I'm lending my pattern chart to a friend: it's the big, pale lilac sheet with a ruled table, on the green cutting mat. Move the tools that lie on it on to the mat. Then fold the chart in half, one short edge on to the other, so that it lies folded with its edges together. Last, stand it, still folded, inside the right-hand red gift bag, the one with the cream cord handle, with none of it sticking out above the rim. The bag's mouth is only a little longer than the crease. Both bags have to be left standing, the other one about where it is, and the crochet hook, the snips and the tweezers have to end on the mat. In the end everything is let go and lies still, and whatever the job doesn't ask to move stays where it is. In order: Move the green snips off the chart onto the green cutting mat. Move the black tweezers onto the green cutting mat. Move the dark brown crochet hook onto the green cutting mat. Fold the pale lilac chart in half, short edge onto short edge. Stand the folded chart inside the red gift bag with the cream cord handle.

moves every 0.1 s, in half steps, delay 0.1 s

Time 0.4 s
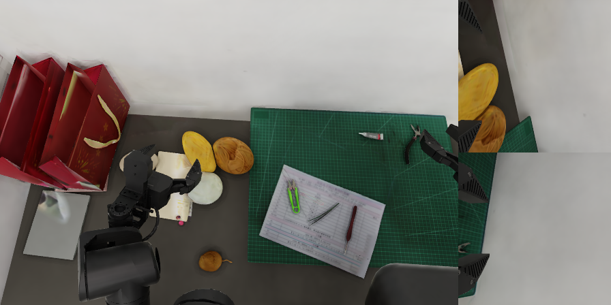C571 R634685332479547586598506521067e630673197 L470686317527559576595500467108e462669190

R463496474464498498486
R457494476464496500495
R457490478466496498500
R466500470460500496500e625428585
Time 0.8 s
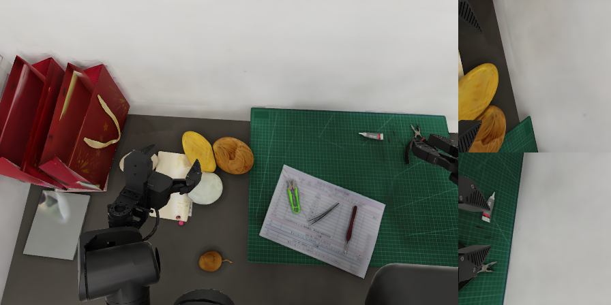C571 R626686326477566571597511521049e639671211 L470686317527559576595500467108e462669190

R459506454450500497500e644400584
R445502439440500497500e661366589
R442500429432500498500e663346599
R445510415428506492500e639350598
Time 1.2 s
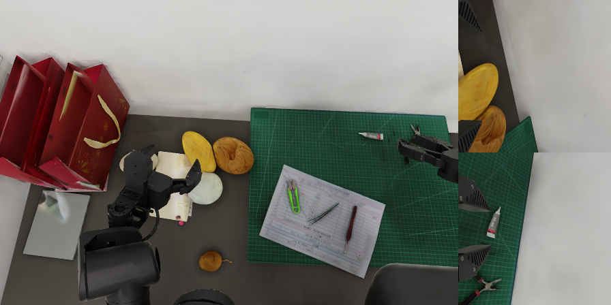C571 R616687325474574562596514524049e652663220 L470686317527559576595500467108e462669190

R453526405427510486500e607364596
R461536406433512480500e569390588
R460536420449508477500e532430576
R447524449473500482500
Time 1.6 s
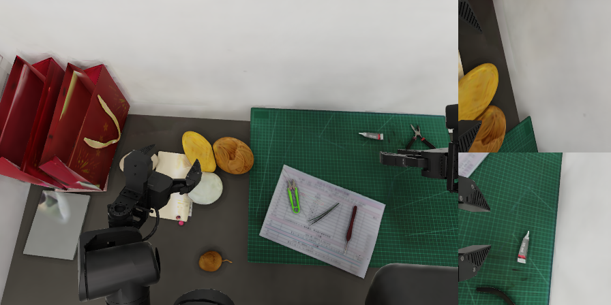C571 R604689313480591535598516515049e666647234 L470686317527559576595500467108e462669190

R430510468484498491500
R447504481492498498500e488490539
R447502483492498498500e490486539
R447502483490500491500
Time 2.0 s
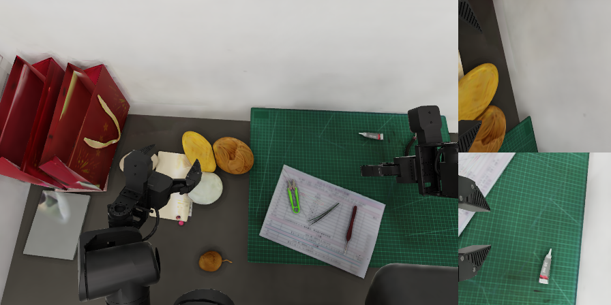C571 R593691306486596525598511513049e664645244 L470686317527559576595500467108e462669190

R423506474488496493500
R451502483494496496500
R455502485494498496500
R441504481490500493500e476460563
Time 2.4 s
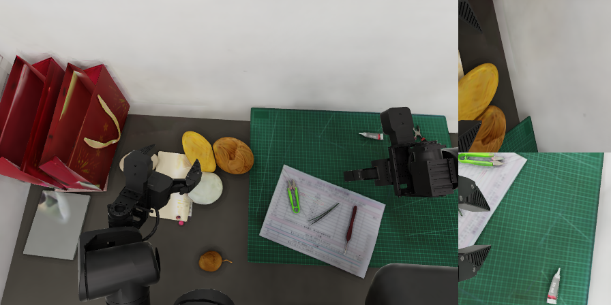C571 R582692302489598518599508513049e660641254 L470686317527559576595500467108e462669190

R429504474490498493500e464454576
R455500485496498494500
R455502485494498494500
R441506479490498493500e453472557
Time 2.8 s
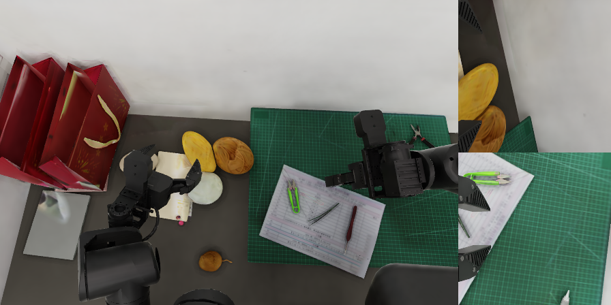C571 R571693298493599512599505512049e654635265 L470686317527559576595500467108e462669190

R433506478490498493500
R455502487494498496500
R463502488494500496500e464476534
R467504488494500496500e466472534
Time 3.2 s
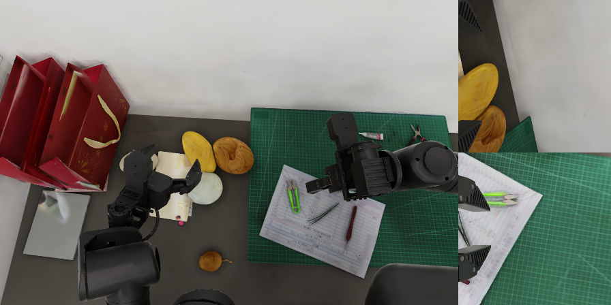C571 R561694294496600506599503513049e645632274 L470686317527559576595500467108e462669190

R466502490496498496500
R474502493496500498500
R478502493496500498500e477474521
R482502493e481462523
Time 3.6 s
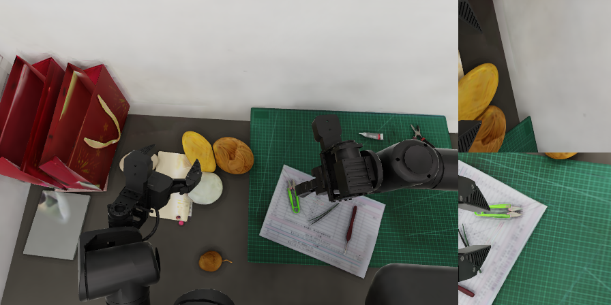C571 R555695292498600502599502513049e639629279 L470686317527559576595500467108e462669190

R488500499500500496500
R488500497
R486502495496500498500e481470517
R486502493e481460519
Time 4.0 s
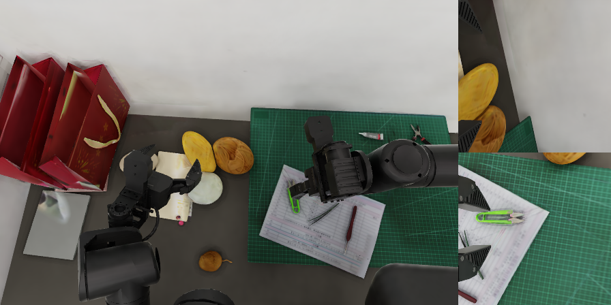C571 R551695291499600501599500513049e635624282 L470686317527559576595500467108e462669190

R494498504
hold
Re498488504
Re498488504
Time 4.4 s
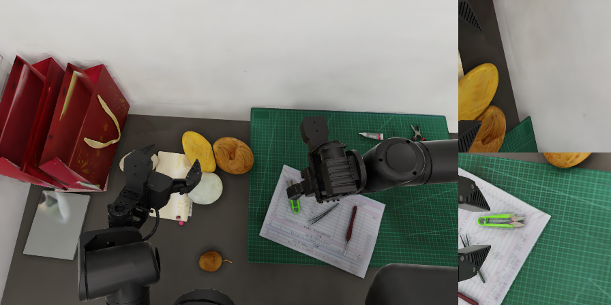C571 R550695291500600500599500513049e633620284 L470686317527559576595500467108e462669190

hold
hold
hold
R490526493500502500500
R484546491500506500500
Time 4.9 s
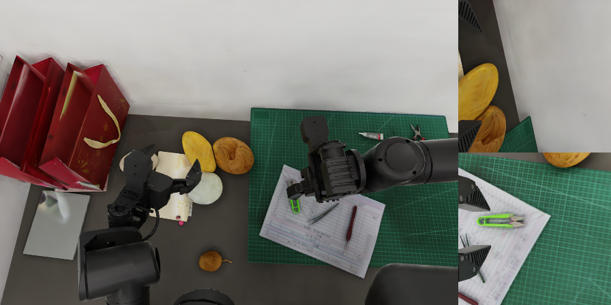C571 R549696291500600501599500512049e632619284 L470686317527559576595500467108e462669190

R485554487
R492532492e483486509
R496526496e487476509
R502522506502502498500
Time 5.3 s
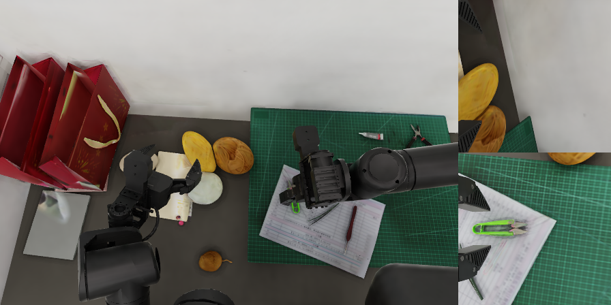C571 R547704289500600499599500510049e630621285 L470686317527559576595500467108e462669190

R502526502
R500524500
R500520498e492492504
R500518498e492490506
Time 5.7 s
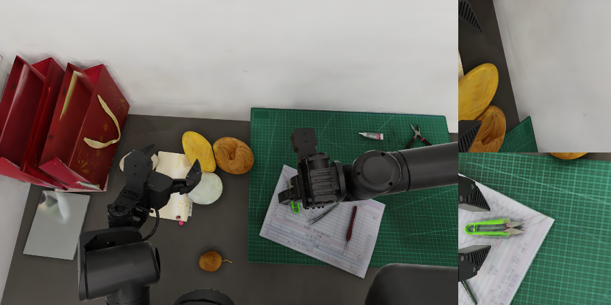C571 R547708289500600500600500509049e628620285 L470686317527559576595500467108e462669190

R502514502
R500516502
R500514502
R500510500
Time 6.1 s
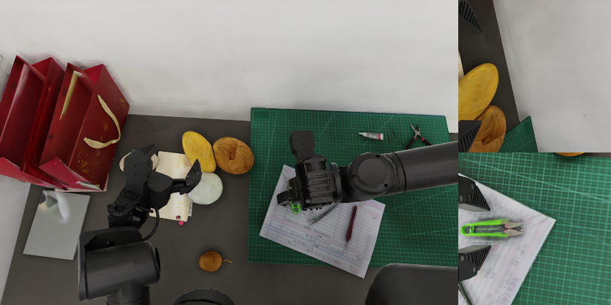C571 R546711289500600500600500509049e627620286 L470686317527559576595500467108e462669190

R500504500
hold
hold
hold
R500502500500500500460
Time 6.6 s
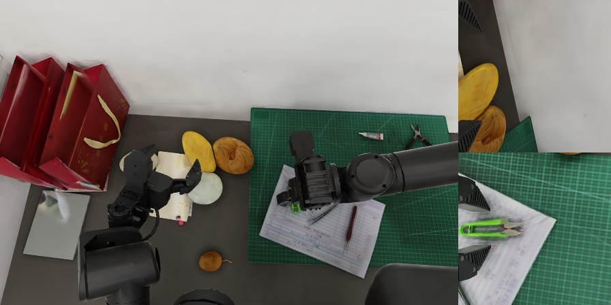C571 R546712289500600500600500509049e627620286 L470686317527559576595500467108e462669190

R500502500500500500460
R502500500500500500461
R502500500500500500477
R500500500500500500477
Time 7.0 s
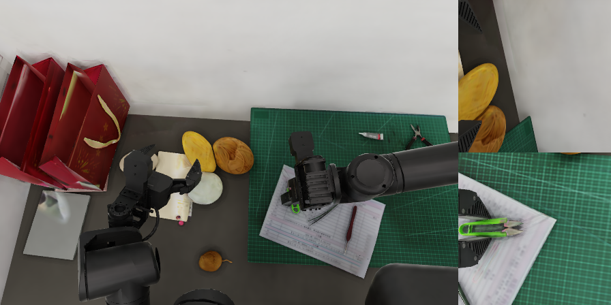C571 R546712289500600500600500509025e627620286 L470686317527559576595500467108e462669190

R500500500500502500477
R502464500
R502430500
R498442508
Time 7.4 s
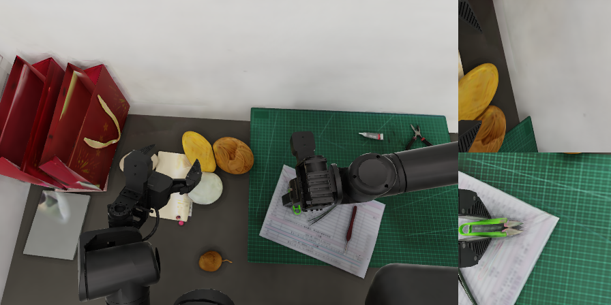C571 R547708288501600499600499509025e627619286 L470686317527559576595500467108e462669190

R496476508
hold
hold
R519498527500508500490
R535498552500518500490
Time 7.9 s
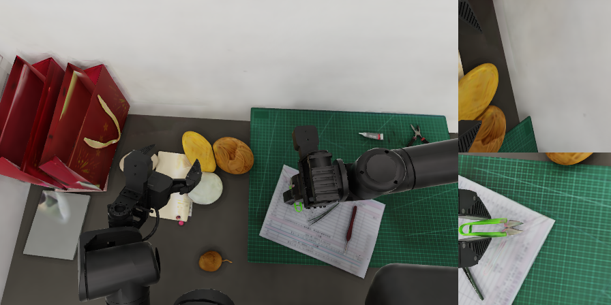C571 R547703289500600500600500508025e629616286 L470686317527559576595500467108e462669190

R541496562500520500490
R539496558500520500490
R541496562502522500490
R539496560502520500490
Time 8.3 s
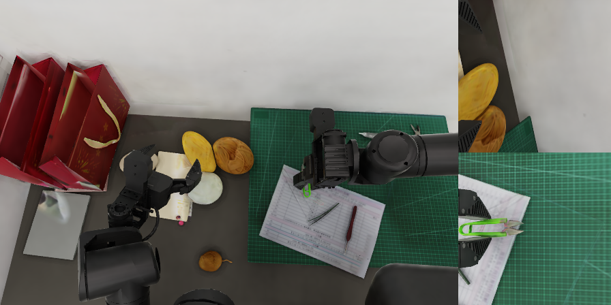C571 R555703300500600499600499494025e634615285 L470686317527559576595500467108e462669190

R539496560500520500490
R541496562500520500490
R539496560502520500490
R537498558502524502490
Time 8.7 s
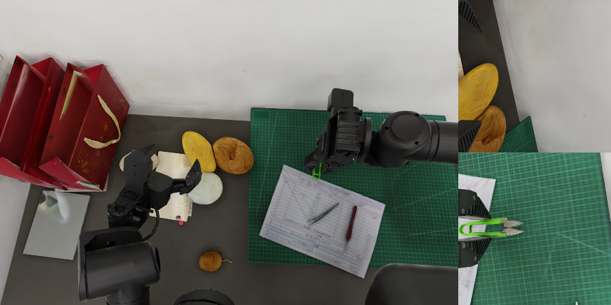C571 R563703312501600499598499481025e638614283 L470686317527559576595500467108e462669190

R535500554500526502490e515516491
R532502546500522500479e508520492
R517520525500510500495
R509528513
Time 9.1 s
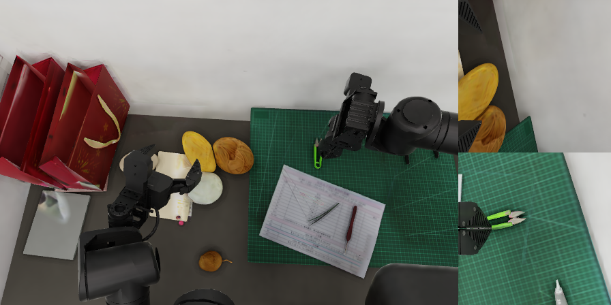C571 R569703321500600500594500466000e640616282 L470686317527559576595500467108e462669190

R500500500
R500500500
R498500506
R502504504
